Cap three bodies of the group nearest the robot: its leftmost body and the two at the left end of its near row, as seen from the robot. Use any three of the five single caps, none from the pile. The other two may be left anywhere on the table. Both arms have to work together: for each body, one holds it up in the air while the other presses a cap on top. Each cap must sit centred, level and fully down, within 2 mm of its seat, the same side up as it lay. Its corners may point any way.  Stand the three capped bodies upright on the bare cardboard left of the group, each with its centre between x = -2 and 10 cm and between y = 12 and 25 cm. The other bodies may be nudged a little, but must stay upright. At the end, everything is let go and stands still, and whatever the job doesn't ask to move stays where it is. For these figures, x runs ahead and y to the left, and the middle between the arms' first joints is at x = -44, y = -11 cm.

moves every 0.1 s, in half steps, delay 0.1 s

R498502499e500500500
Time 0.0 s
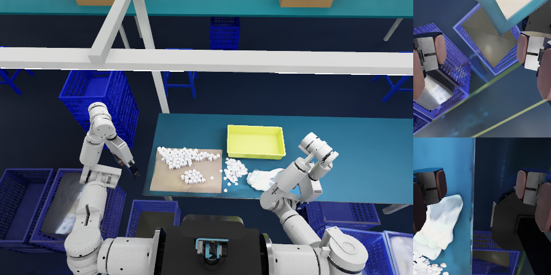C556 R614810359498600501499501400101e571763338 L394783387500600492575495434102e367740359

R495500496496502502500e499496502 L504500501
R493502489492506504500e499494504 L504500501
R491506482489508504500e499494504
R489510476483510505500e499494504
R486512470479512506500e499492504
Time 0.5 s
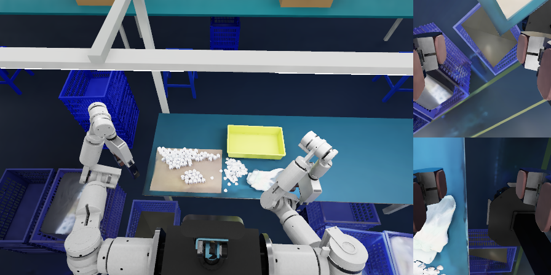C556 R613812355495600493495493400101e571763339 L394783387499600492575495434102e367739359

R484512466477512507500e501490506
R482512462472514506500e501490506
R480512458468514505500e502490507
R478508454465514505500e502488507
R478504451463512504500e504486508
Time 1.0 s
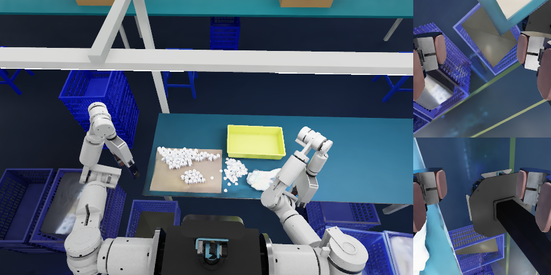C556 R609817344488594467483466408101e572761340 L394783387499600492575495434102e367739359

R476502450462510502500e504488508
R476498450459508503500e504486508
R478494451458506501500e505484509
R480490452459504500500e505486509
R481484456460498498500e505486509
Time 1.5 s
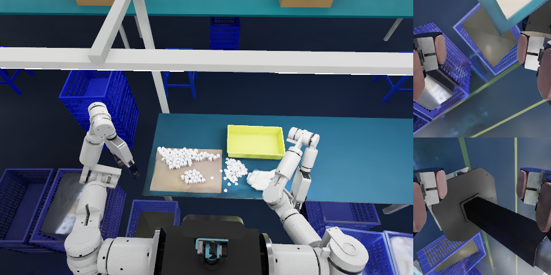C556 R604817330482574435476433430101e574758342 L394783387499600492575495434102e367739359

R485482462460494496500e504486508
R487482469462490492500e505486509
R491482477467486493500e506488508
R494482482469482493500e508486509
R496486492472476493500e508486509
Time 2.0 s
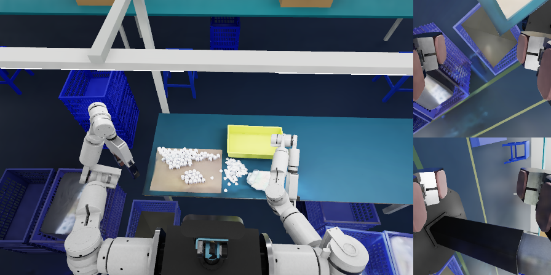C556 R601813320492547412475414456101e576755344 L394783387499600492575495434102e367739359

R496490502479472494500e508486509
R495494509487472494500e506488508
R492500519492470494500e508488509
R490504528499468494500e508488509
R485508537507468498500e506490508
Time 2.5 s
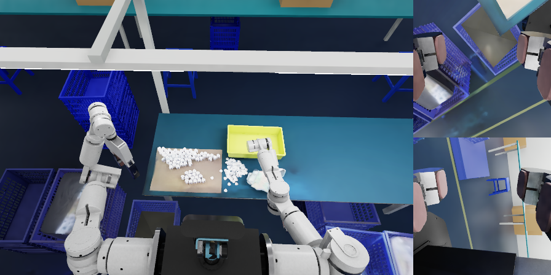C556 R600813321518533407479409464101e579753346 L394783387499600492575495434102e367739359

R482512544513468497500e509490508
R500500500500500500500
R500500500500500500500
hold
hold
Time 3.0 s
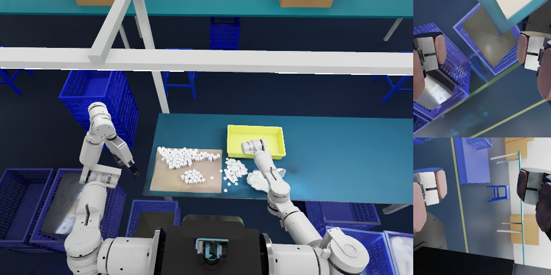C556 R599815321521532408485408464101e579754346 L394783387499600492575495434102e367739359

R500496503
R500494503
R499496502500498500500e499498502
R495500503499494504500e502500501
R491502505498486509500e500498500
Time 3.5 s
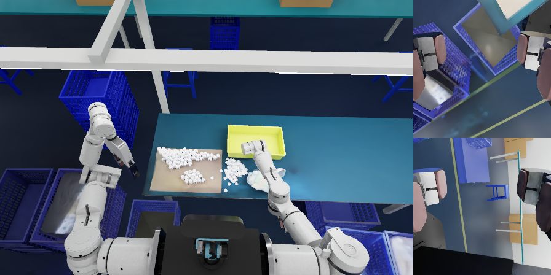C556 R598816321522532408487407464101e579754346 L394783387499600492575495434102e367739359

R482504506496480515500e497500500
R477504507496474517500e498500499
R467506506495470525500e490500497
R463506511497466526500e494500498
R460506514499462530500e498500499
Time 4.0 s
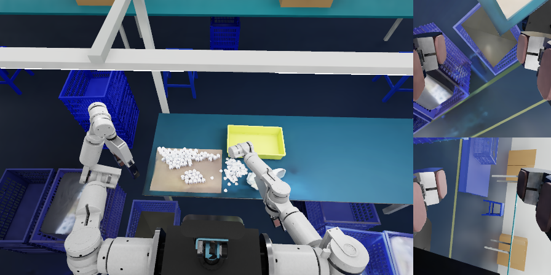C556 R593817323536535413509406466101e580754346 L394783387499600492575495434102e367739359

R456504516502458530500e506506499
R446506513502458535500e500506497
R443502516504458537500e497504497
R440500516506460536500e497502497
R439498515509460536500e497502497
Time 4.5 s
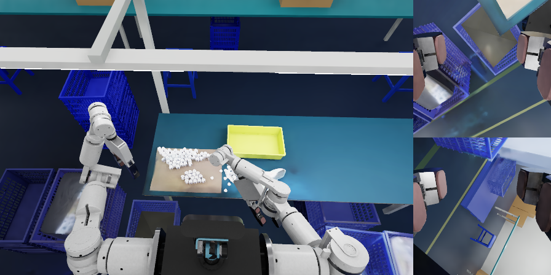C556 R579818328552552432549417474101e579754346 L394783387499600492575495434102e367739359

R438496516511460537500e497504497
R438492516512464536500e497504497
R439488512513468534500e497502497
R443486510513472531500e497502497
R450486508513476529500e497502497
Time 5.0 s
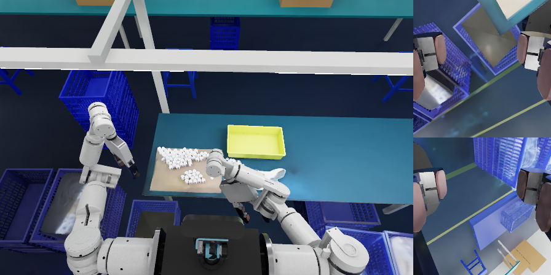C556 R562816333549577458580442487101e578755345 L394783387499600492575495434102e367739359

R458484507511478524500e497502497
R468486505509482518500e496500499
R476490501507488514500e496500499
R487494500504492508500e498500499
Re498500499
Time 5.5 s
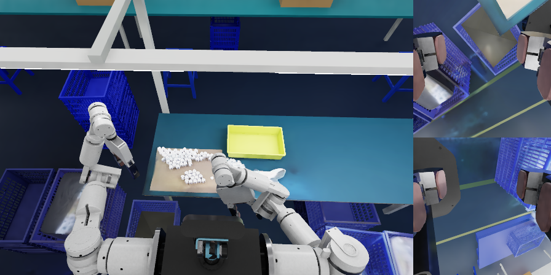C556 R552813335538588472591459494101e578756345 L394783387499600492575495434102e367739359

R503500497
R503500497
R503500497
R505500497
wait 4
R497500503503504500500e500498500
R491498514507514501500e500496503
R487496528514526501500e505494504
R483492540520538501500e508494506
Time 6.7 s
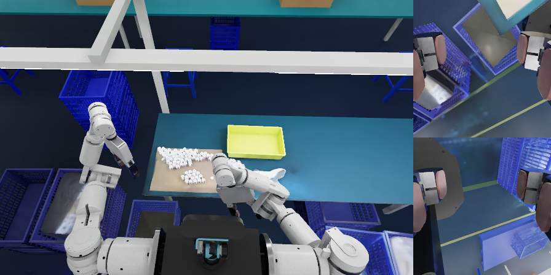C556 R551813336536590474591460487101e578756345 L394783387499600492575495434102e367739359

R480488553523548503500e511490509
R478486562526556506500e515490510
R477482569526562506500e515490510
R479478576526566506500e514488511
R482474579528568507500e514488511
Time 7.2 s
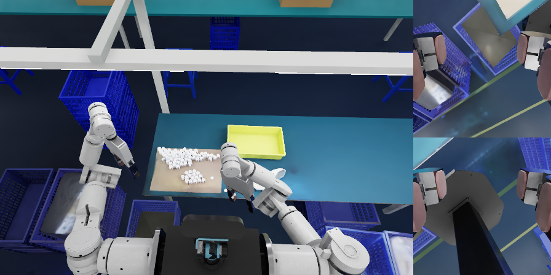C556 R545809352520596481570472435101e581753347 L394783387499600492575495434102e367739359

R485470578525568510500e517488511
R490468575520566511500e515488510
R494468570518560510500e511488509
R496470561515552510500e511490509
R499474551511544509500e509492508
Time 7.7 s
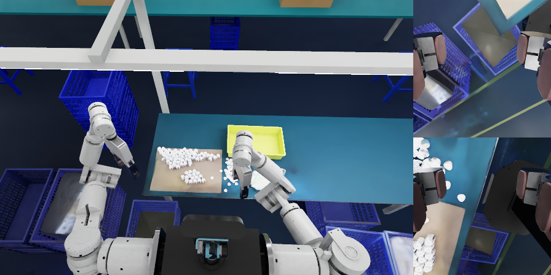C556 R542802372505600494518493402101e585750350 L394783387499600492575495434102e367739359

R500480538508532506500e506492505
R501488521505518504500e505496504
R502496507502506501500e502500501
hold
hold
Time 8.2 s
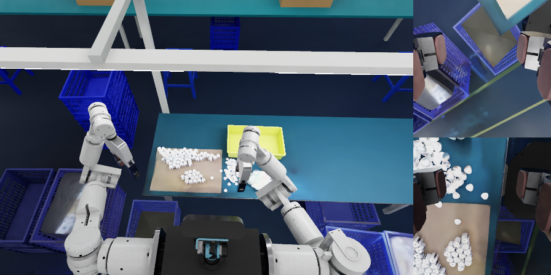C556 R542798379500600499497499400101e586749351 L394783387499600492575495434102e367739359

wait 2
R494500501495508509500 L516508503500506500500
R490500500489514520500 L533514507501512498500
R484498500479522532500 L556526510503522500500e496494502
R479500501473532543500e572528500 L575536512503528500500e502492504
R479500501470534546500e579540492 L577536514502530501500
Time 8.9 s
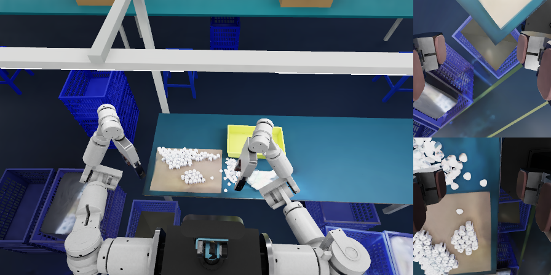C556 R538797380480597490485487402101e592752351 L404787389500600494566495425102e369740360

R484500500469534544500 L581536515503530500500
R480498499465536536500 L582538513501530498500
R480496499460538530500 L581538512501532498500
R480492499458538525500 L581538515503530500500
R480492499457538521500e531528481 L581538515503530500500
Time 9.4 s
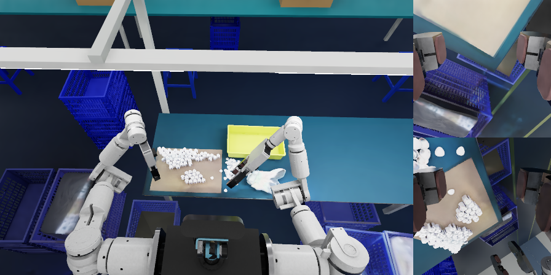C556 R532796380442577475465448422101e606763347 L425797393499600497541497409102e379742363

R480490499455538520500e531532478 L582536513503530500500
R483492499455538520500 L582536513503530500500
R483494499455538517500 L582536513501530498500
R484498497452538515500 L580538513501530498500
R484500497452538515500 L558538508503522500500
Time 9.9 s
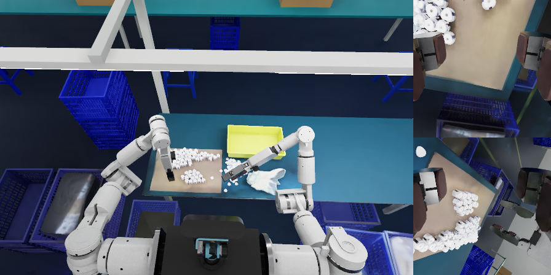C556 R526793380419552472456416469101e611774339 L448807398499600499513499401102e391744364

R484502497450536514500 L536538504502512501500e529524493
R484502497450536514500 L514538501e518528491
R484502497450538514500 L505538497
R484504497450538514500 L501524498
R485504496450536514500e490558414 L501512498
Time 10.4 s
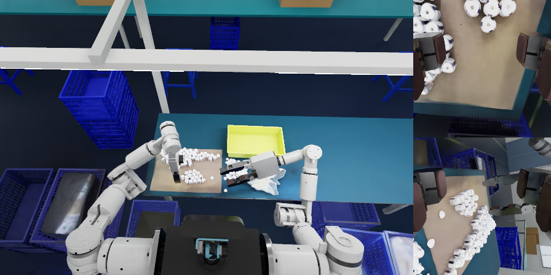C556 R522793380406530485467410528101e610789323 L455817399499600500505500400102e397748363

R485506496450536514500e488554407 L500504500
R484512495452536515500
R485518493450534516500
R485524493449534518500
R484522495451534519500
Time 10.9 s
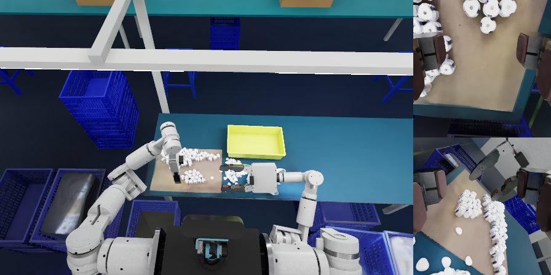C556 R518795380401514509497433574101e603802297 L455818399499600500505500400102e397749363

R484522495451534519500e472520376 Le508510496
R484522495449534518500e479512371 Le508510496
R485528487449532518500
R482522490452532518500
R482522493452534518500e453478381
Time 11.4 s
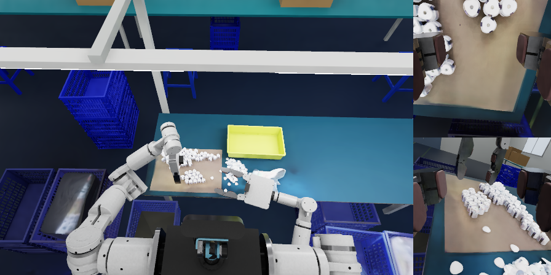C556 R515802381408509539537482591101e591805264 L455818399499600500504500400102e397750363

R485512493465524515500e483482406
R487514487478512508500
R495506496490506502500
Re509500489
Re515502494
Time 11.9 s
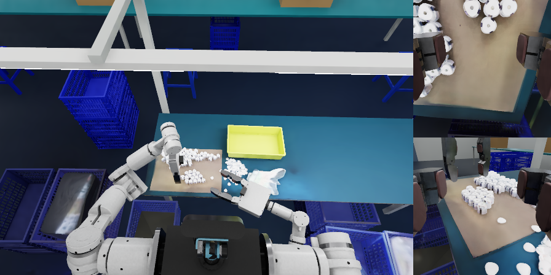C556 R512804380413510549549502587101e584802248 L455818399499600500504500400102e398750363

hold
hold
hold
L500502497500500500460
L501504496498500499460
L502506494498500499482
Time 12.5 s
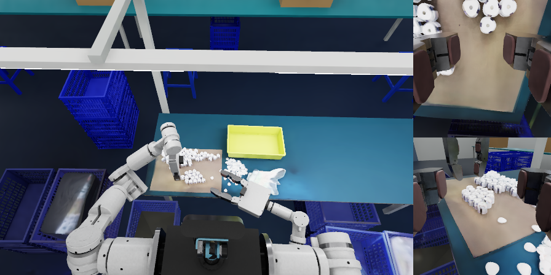C556 R512805380413510549549502587101e585802248 L455818399499600500504500400064e398751362

L502508491500500500486
L503510490
L503510490
L501520493
L501530496
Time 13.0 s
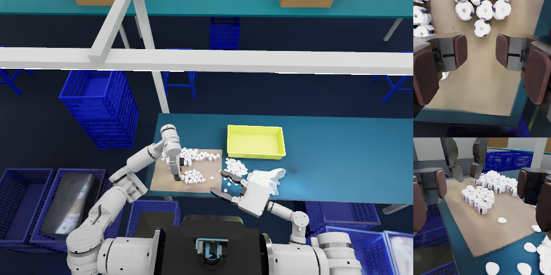C556 R512805380413510549549502587101e585802248 L456820396500600500504500400048e397753361

L503534497
L504534498
L508524499e513522490
L513514500e520518491
L513510497
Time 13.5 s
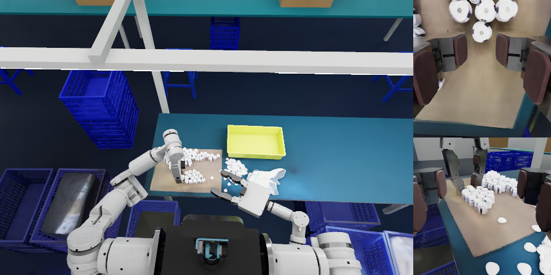C556 R512805380413511549549502587101e585802248 L457828396499600500504500400048e398758359

L506510499
L503510500500500500478
L501508498500500500478
L498504499
hold
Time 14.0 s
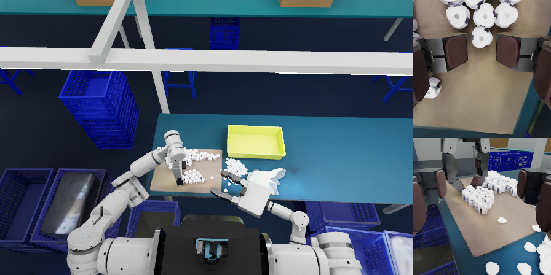C556 R512805380413511549549502587101e585802248 L458830396499600500505500400025e399759358

Le509510495
Le509508495
L504500498
hold
L497490500
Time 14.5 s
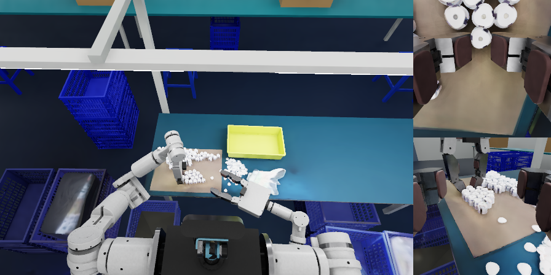C556 R512805380413511549549502587101e585802248 L458830396499600500504500400026e400760358

L497480500
L493474499
L489472501
L493482502
L497492500
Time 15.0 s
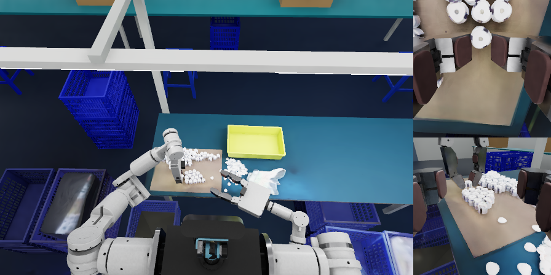C556 R512805380413510549549502587101e585802248 L457826395499600499504499400026e400758359

hold
hold
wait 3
L484500500500510500500
L467502499500518500500
L443504497500526500500
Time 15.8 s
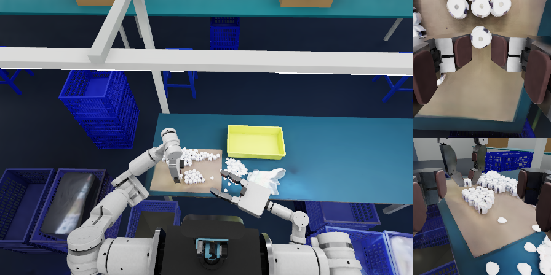C556 R512805380413510549549502587101e585802248 L454825396500600500499500400026e397758359

L425504493500536500500
L420504494500538500500
L419506495500538500500
L430510497500532500500
L441514496502526501500
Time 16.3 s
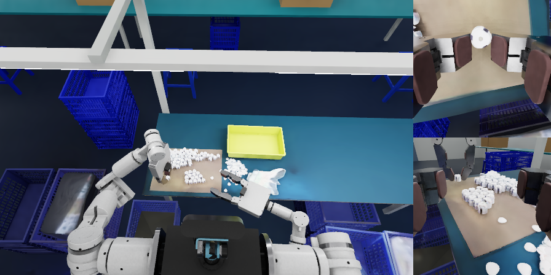C556 R512805380413510549549502587101e585802248 L434826394499600499465499406026e380758356

L468518497502512501500
L490520500
L498514499500502500523
L500508497500502500523
L500502500500500500505
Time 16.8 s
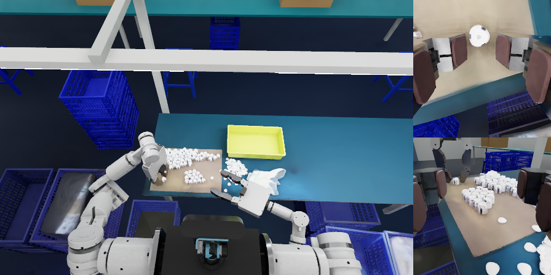C556 R512805380413510549549502587101e585802248 L429829394499600500457500410049e373759354

L500498500
L500480500
L500466500e499474514
L514462499500486500540e513474519
L525460497500474500540
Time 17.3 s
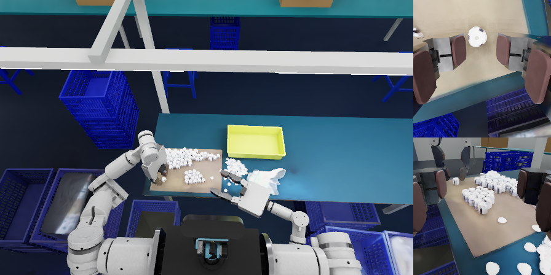C556 R512805380413510549549502587101e585802248 L429825393499600499459499409061e375758355

L553472492500452500524
L573484487500432500514
L582490482500428500500
L585490482500428500500
L585490482498428499500
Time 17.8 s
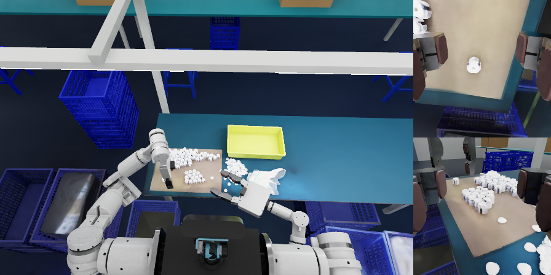C556 R512805380413510549549502587101e585802248 L446819391499600500516500401100e391758358

L585490482500426497500
L570492484501442498500
L553494486500458500500
L526498493500478500500
L508500496e496492505
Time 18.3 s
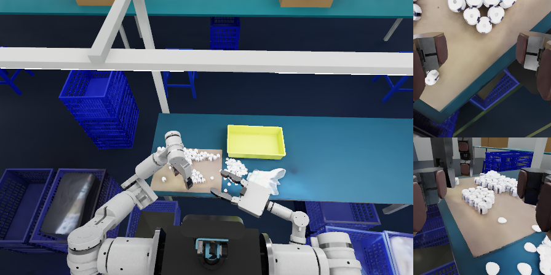C556 R512805380413510549549502587101e585802248 L463817387500600500566500425100e410760357

Le489492507
hold
hold
hold
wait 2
L500502500500500500460
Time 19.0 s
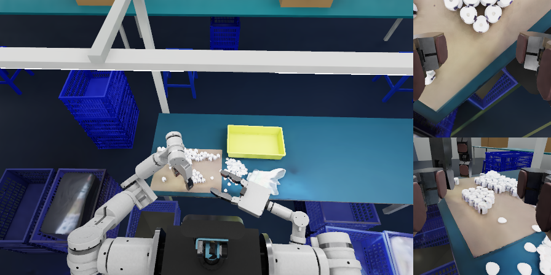C556 R512805380413510549549502587101e585802248 L463818386499600500566500425101e409760357

L500504500500500500460
L500506500499500502484
L498508499499500502487e488494505
L500508497e483496505
L497510500
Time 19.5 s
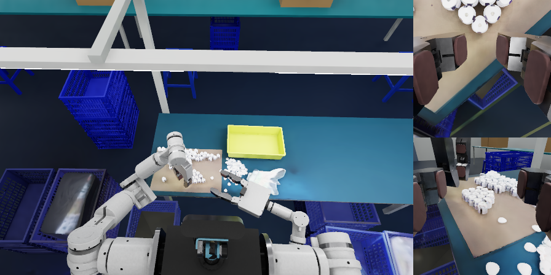C556 R512805380413510549549502587101e585802248 L463819386499600499566500425049e408760357

L498520499
L498530499
L500536500
L502536501
L506524505
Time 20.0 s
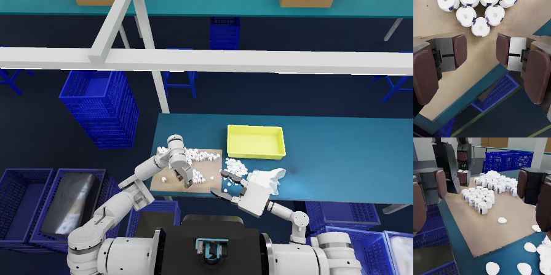C556 R512805380413510549549502587101e585802248 L464825387499600500566500425049e406762357

L511512509
L510508510
L508508509
L505508504
L500510500
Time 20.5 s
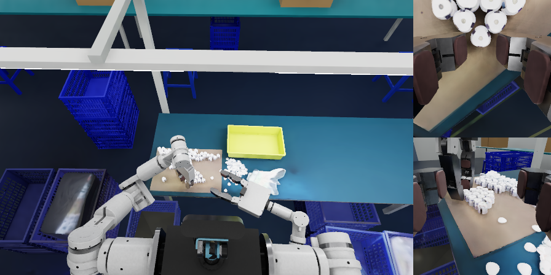C556 R512805380413510549549502587101e585802248 L465829388499600499566500425049e407763356

L500508500500500500477
L500504500500500500477
hold
hold
hold
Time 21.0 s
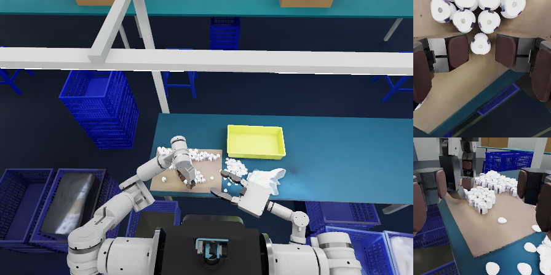C556 R512805380413510549549502587101e585802248 L466830389499600500566500425027e407763356

hold
L499496502
L500492500
L497480497
L492472494
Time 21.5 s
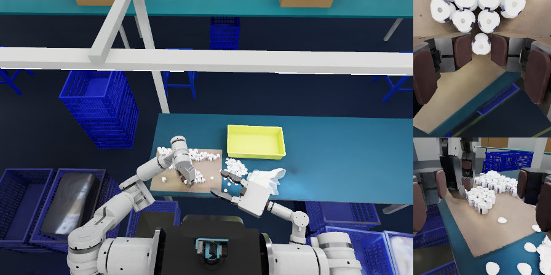C556 R512805380413510549549502587101e585802248 L465829388499600499566500425026e407763356

L494476495
L497482495
L500490497
hold
hold
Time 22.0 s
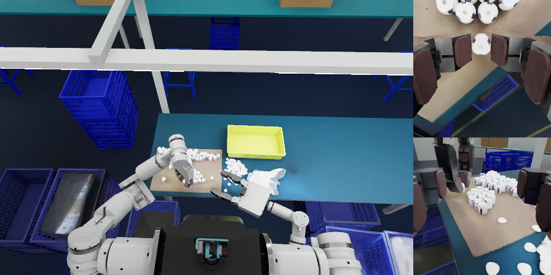C556 R512805380413510549549502587101e585802248 L464825387499600499566500425026e406761357

hold
L490500500500516500500
L480502499500532500500
L467504499500552500500
L457504499500570500500
L452504499500574500500
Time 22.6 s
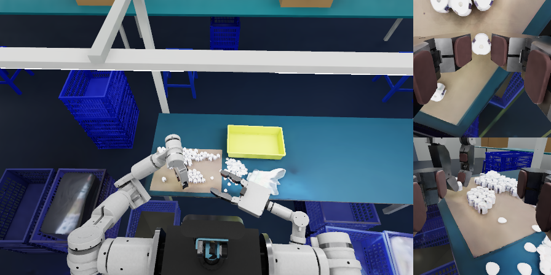C556 R512805380413510549549502587101e585802248 L459825386499600499538499407026e400760358

L452504499500574500500
L452504499500572500500e453500495
L452504499500572500500e455502492
L466510501501554498500
L473516501500538500500
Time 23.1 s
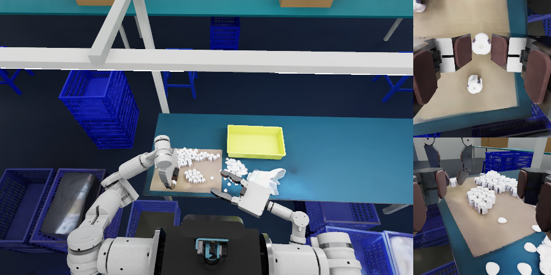C556 R512805380413510549549502587101e585802248 L447825386499600500468499405026e387758358

L486518499500518500500
L496518499e504522488
L498512499500500500523e513522490
L503506497500500500523
L503498500500500500506
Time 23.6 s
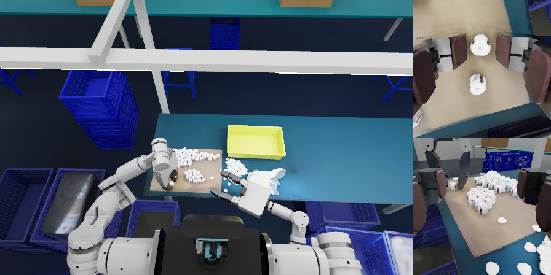C556 R512805380413510549549502587101e585802248 L445829386500600500457500410048e384761356

L500494500
L500478500
L502460501e521490509
L513460503500482500540e536494509
L526468500500462500540
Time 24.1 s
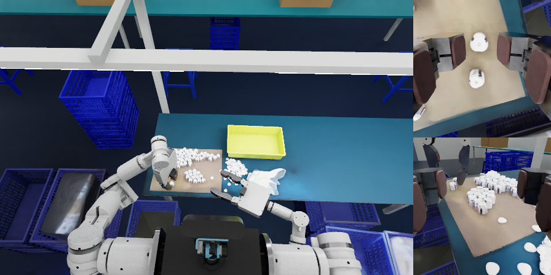C556 R512805380413510549549502587101e585802248 L445824386499600499460499408062e387760357

L537480499500444500524
L545490498500430500513
L549492496500426500500
L549492496500426500500
L549494496501426498500
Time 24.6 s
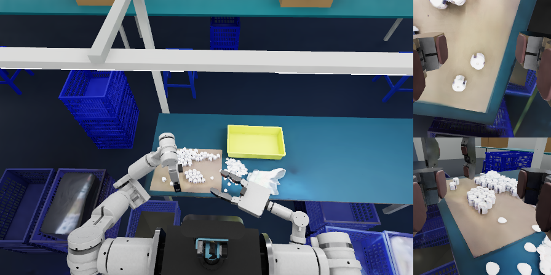C556 R512805380413510549549502587101e585802248 L456819386499600500521500402100e402761357

L548494495500426497500
L548494495498426499500e548498495
L549494496500426500500e542490499
L541494497500436500500
L535494498500444500500
